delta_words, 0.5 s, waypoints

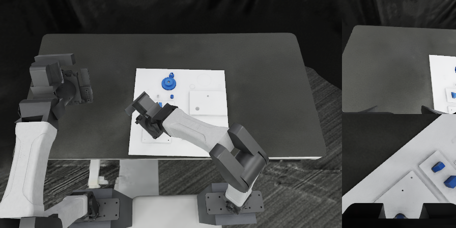R -52 871 299, -29 91 28, 67 -2 75, 13. L -290 684 364, -4 67 74, 100 -1 6, 74. Camera 909, 0 92 39, 100 -1 0

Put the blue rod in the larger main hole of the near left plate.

R right 1 down 2 tipright 1 close 13 L right 0 tipaway 0
